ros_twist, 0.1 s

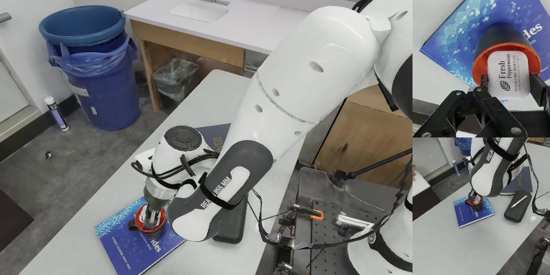R 619 71 142, 33 8 -94, -25 97 0, 49. Camera 370 341 809, 20 -65 -73, -96 -29 0

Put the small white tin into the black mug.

twist: {linear: {x: 0.001, y: 0.003, z: -0.029}, angular: {x: 0.00, y: 0.00, z: 0.00}}
gripper: {position: 0.009}
